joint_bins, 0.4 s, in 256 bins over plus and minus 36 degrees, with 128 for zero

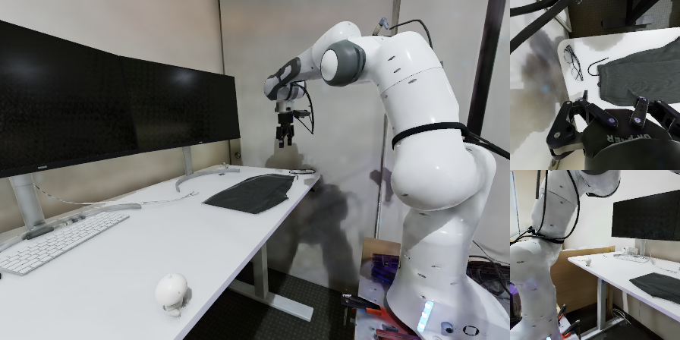R joints -30 25 -16 -79 7 103 -40, 508 -460 161, 0 0 -100, 9 100 0, 88. Camera 133 525 300, 48 -84 -24, -87 -48 -4

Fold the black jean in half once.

128 128 128 127 128 129 128 255
